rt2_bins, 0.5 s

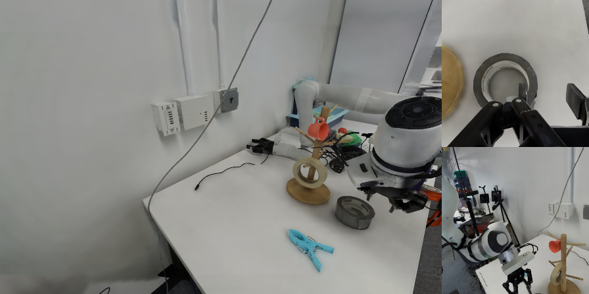R 461 -113 120, 0 -49 -87, -100 7 -4, 48. Camera 444 464 513, 70 -55 -45, -64 -77 -5

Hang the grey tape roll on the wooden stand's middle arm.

0 130 125 116 125 133 147 115
